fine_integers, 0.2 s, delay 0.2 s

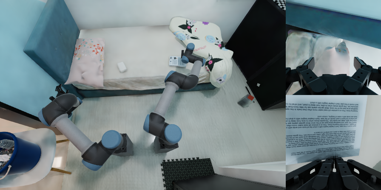R 886 -600 26, 20 -19 -96, 95 -22 24, 1. L 593 757 97, 96 6 -26, 24 27 93, 85. Camera -149 -3 1231, 46 -3 -89, -8 -100 -1
88580,-60035,2596,22632,17620,600,145,59261,75687,9679,11371,15751,9395,8479

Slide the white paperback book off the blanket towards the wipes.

89233,-57539,2975,22455,18019,418,5,59257,75683,9664,11365,15762,9397,8500
